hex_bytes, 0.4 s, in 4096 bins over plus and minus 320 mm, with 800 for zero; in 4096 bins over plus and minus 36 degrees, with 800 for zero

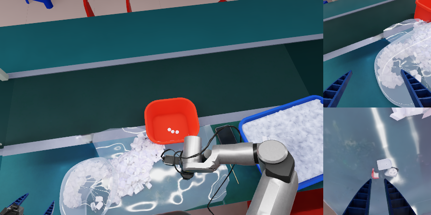R 119 1069 183, 0 100 1, 20 -1 98, 25. L -465 908 36, 18 57 80, 97 4 -25, 102. Camera 1115, 0 90 43, 100 0 0

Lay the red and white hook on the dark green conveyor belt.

7FD8017FD7F0804804BFF800800800800800800000
